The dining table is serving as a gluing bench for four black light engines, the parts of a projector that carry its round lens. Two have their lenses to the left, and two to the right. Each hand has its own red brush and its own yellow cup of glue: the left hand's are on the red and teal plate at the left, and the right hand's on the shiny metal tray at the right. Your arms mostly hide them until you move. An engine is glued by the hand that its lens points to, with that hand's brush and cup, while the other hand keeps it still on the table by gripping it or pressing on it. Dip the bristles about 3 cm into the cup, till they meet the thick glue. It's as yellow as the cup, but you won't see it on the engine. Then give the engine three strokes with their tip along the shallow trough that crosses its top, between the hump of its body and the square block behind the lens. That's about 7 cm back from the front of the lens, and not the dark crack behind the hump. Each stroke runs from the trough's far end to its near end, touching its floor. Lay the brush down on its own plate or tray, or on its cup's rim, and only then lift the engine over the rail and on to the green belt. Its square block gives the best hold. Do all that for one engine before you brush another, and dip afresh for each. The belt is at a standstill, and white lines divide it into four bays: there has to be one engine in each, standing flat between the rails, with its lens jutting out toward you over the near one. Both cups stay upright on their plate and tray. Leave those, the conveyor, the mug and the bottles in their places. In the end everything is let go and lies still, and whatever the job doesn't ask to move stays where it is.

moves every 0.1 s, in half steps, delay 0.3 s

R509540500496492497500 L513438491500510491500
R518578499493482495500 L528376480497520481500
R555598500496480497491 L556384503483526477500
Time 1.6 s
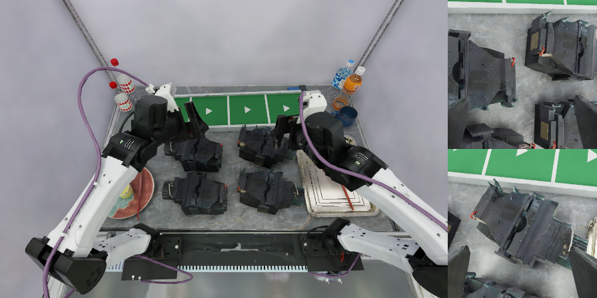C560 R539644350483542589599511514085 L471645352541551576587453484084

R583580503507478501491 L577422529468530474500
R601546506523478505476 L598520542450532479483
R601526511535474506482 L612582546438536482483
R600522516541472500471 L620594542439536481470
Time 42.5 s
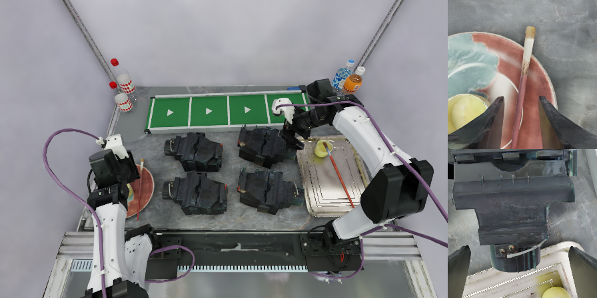C560 R547678361450582527535491593083 L411682337483560578597496524027

R486512492
R490502494
R492500493
R493500490
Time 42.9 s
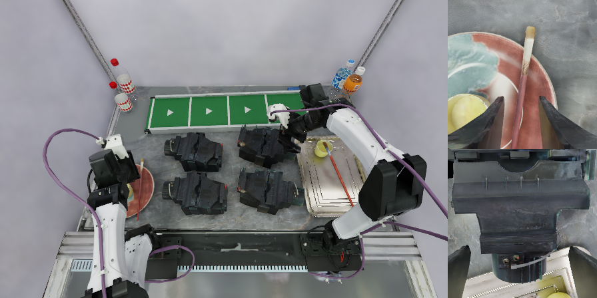C560 R546682360451583526534490594083 L411682337483560578597496524027

R492500489
R492502489
R494500489
R497502490
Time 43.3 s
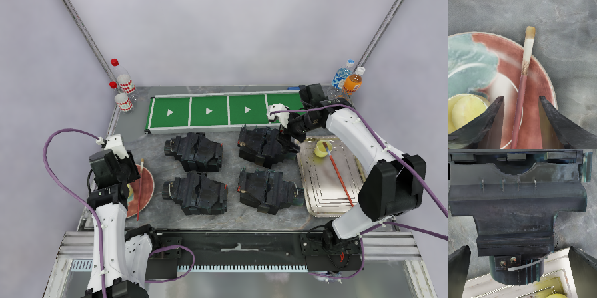C560 R546682361451583527533489594083 L411682337483560578597496524027

R500500491
R501500493
R499500494
R500498496
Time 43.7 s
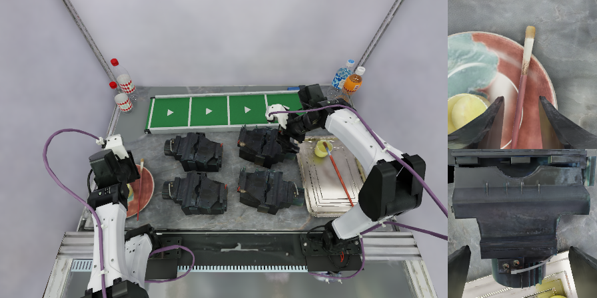C560 R545682360451583526533490594083 L411682337483560578597496524027

hold
hold
hold
hold
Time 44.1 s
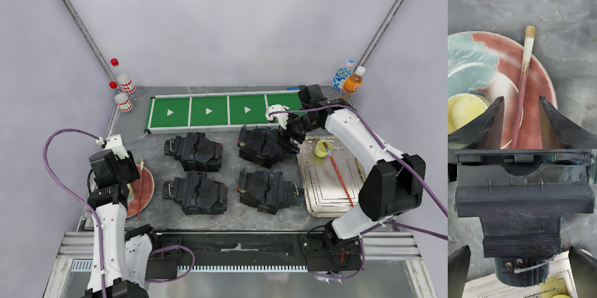C560 R545682359451584525533491594083 L411682337483560578597496524027

hold
R498502501498498501500
R500506500
R500514500497498499500
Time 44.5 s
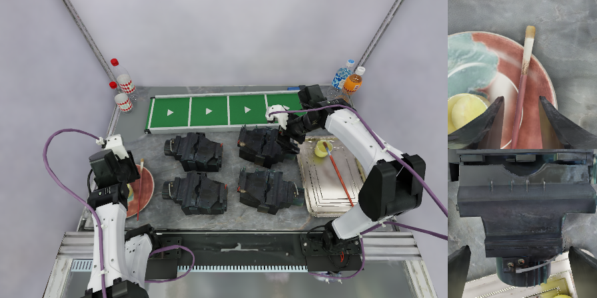C560 R545682359451584525533492594083 L411682337483560578597496524027

R499522503495498498500
R501530506495498498500
R500538509492498498500
R501544511492498498500 L498502501
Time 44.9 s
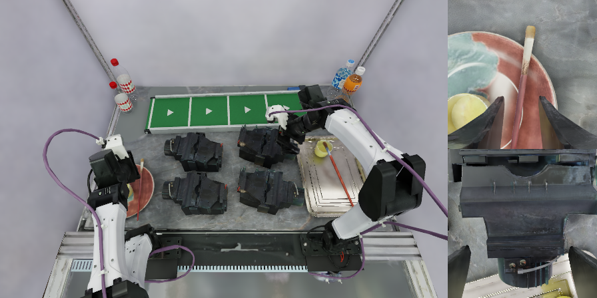C560 R545682359451584524533492594083 L411682337483560578597496524027

R503546514492498498500 L499504503
R504548516494498497500 L498514505503500501496
R502554517494498497500 L499520510505500502500
R500566516496498497500 L497532515511500503495
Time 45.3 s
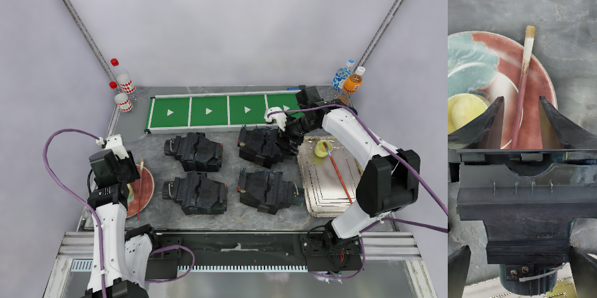C560 R545686358451585520533497594083 L411683336483560578597496524027

R500576516 L495536523515500506500
R499586514 L492536527517500507500
R499598512495498498500 L492534532519500506500
R501600511492498498500 L490520533516500505500
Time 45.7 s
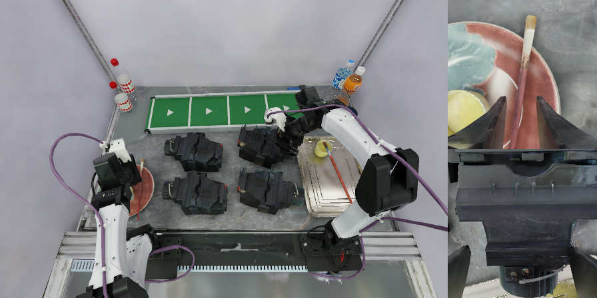C560 R545686359451585521533496594083 L411690336483562577597496524022

R501600511491498496500 L491512530515500503500
R503598510490498494500 L492492527515500503500
R503598510489498492500 L492484523514500504500
R503598510487498493500 L494478519514500504500
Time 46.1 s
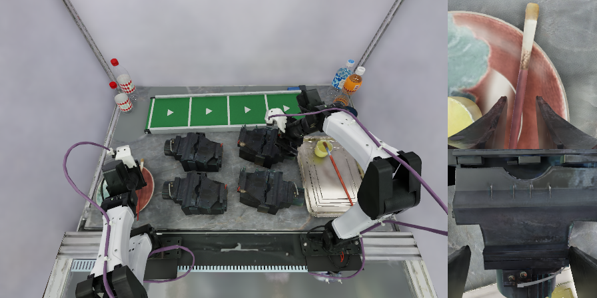C560 R545687359449583524533493594083 L411699337483561577597496524022

R503598510487498493500 L495478516511500503500
R503598510487498493500 L496482514508500502500
R503596510487498493500 L497484511508500502500
R503596510487498493500 L497486511508500502500
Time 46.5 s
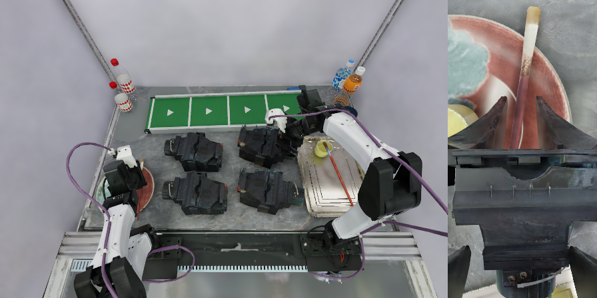C560 R545687359449583524533493594083 L411700338483559579597497524022

R503598510487498493500 L498488508505500502500
R503598510487498493500 L498492505
R503596510487498493500 L499496503
R503598510487498493500
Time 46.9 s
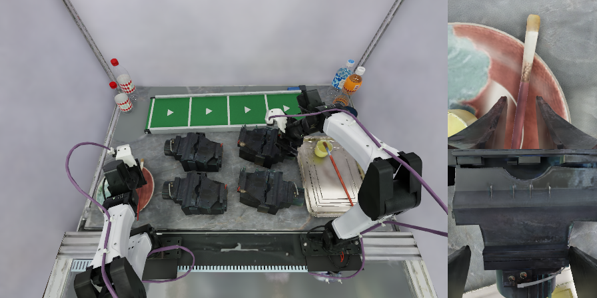C560 R545687359449583524533493594083 L410699339482557580597497524022

R503598510487498493500
R503598510487498493500
R503598510487498493500
R503596510487498493500
R500500500500500500500 L500500500
hold
R500496500
hold
R501488506
R501474511501498497500
R503472510500498496500
R504476512500498496500
R504486512
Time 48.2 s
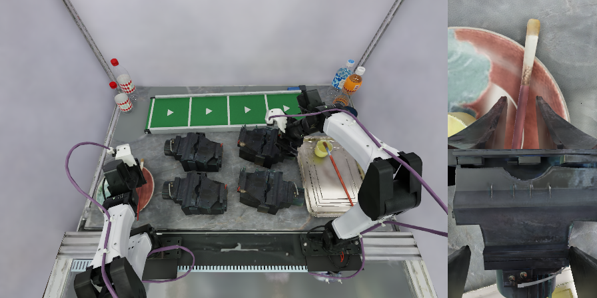C560 R545686358449583523533494594084 L410698339482557580597497524022

R506496511499498494500
R505496513
R502494517
R503492519505498497500
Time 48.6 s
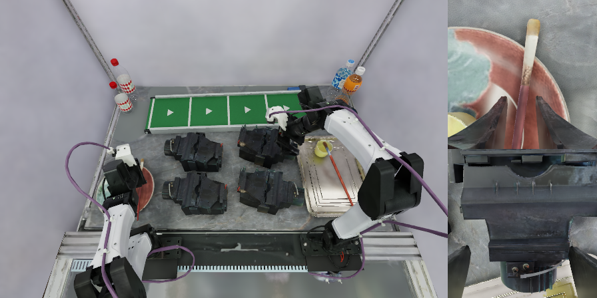C560 R545684358450584522533496594084 L410698339482557580597497524022

R502492520507498496500
R503494519505498497500
R504496512
R504500507
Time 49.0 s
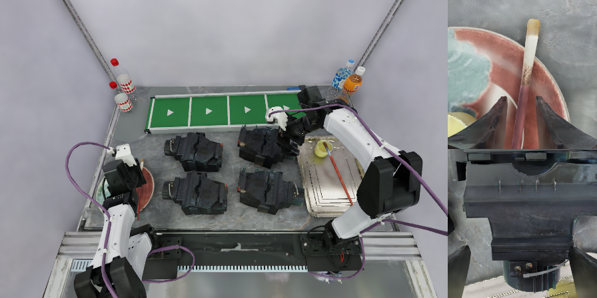C560 R545684358450584521533496594084 L410698339482557580597497524022

R505502502
R504502500
hold
hold
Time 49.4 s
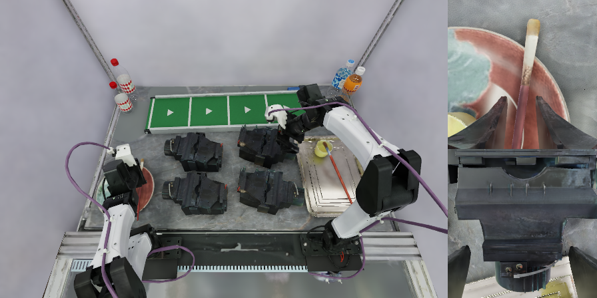C560 R545683360451584522532494595084 L410698339482557580597497524022

hold
R501504502
R501508502
R501516502497500499500
R499524503495500498500
R500534504492500498500
R501540506490500499500
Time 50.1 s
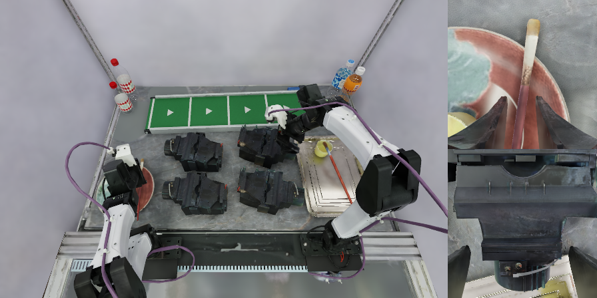C560 R545684360451584521532494595084 L410698339482557580597497524022

R501542506492500498500
R499540507495500498500
R498540505
R498542505
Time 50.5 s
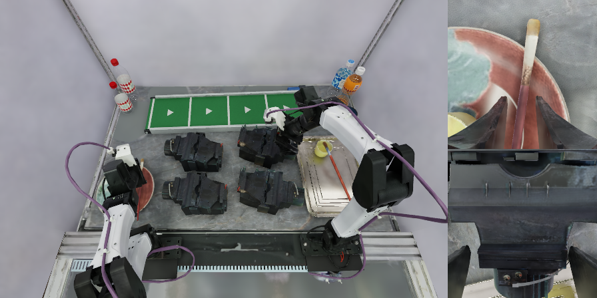C560 R545689360452586516531500595084 L410698339482557580597497524022

R497548499
R499552494503500501500
R499548494
R500540496
